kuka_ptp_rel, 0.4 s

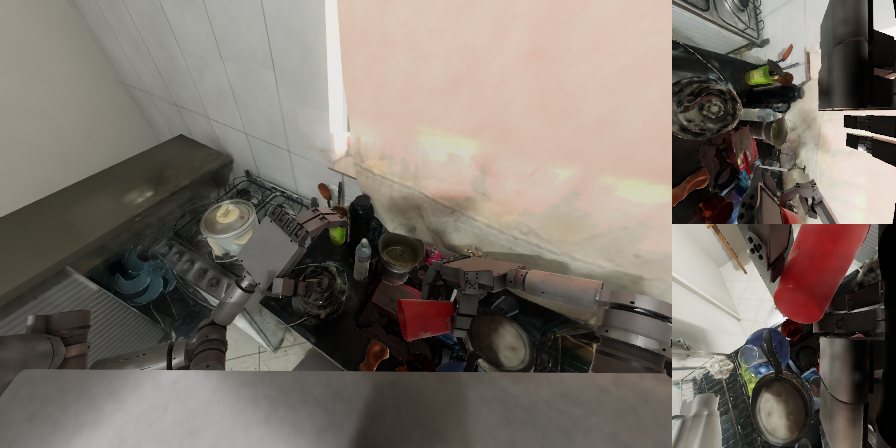R joints 116 -47 32 129 17 -59 -122, 232 -274 347, -67 10 -73, -68 29 67, 45, tips -104 -27 156, -139 -105 136, -102 -111 137, -51 -80 42, -34 -101 42. L joints -111 -74 -13 87 128 -51 30, 354 47 421, 33 -53 -78, 92 -3 40, 126, tips -106 23 157, -174 159 137, -151 180 139, -46 83 41, -29 103 40. Torso joints 141. Base. Camera 36 1 914, 66 1 -75, 1 -100 -1

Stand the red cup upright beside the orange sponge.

R: PTP_REL {A1 2.33, A2 -3.32, A3 0.11, A4 -1.93, A5 2.37, A6 -0.94, A7 2.62}
R: GRIP(34.8)
L: PTP_REL {A1 -3.29, A2 -1.19, A3 3.09, A4 -5.57, A5 3.55, A6 -4.86, A7 -6.68}
L: GRIP(123.5)
